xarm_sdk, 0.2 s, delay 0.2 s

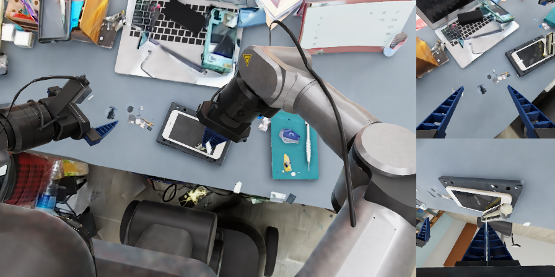R 246 -49 71, -47 46 -75, -30 -89 -35, 2. L 287 214 98, 46 -36 -81, -61 -79 0, 100. Camera 183 -169 863, 9 15 -98, 17 -98 -13
right.set_servo_cartesian([246.2, -49.4, 70.7, -155.1, 33.9, -4.1])
right.set_gripper_position(16)
left.set_servo_cartesian([286.6, 213.5, 98.0, -179.9, -35.7, -37.9])
left.set_gripper_position(841)

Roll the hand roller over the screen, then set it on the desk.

right.set_servo_cartesian([248.8, -55.0, 63.1, -155.6, 28.4, 6.9])
right.set_gripper_position(0)
left.set_servo_cartesian([286.7, 213.6, 98.1, -179.8, -35.7, -38.1])
left.set_gripper_position(850)
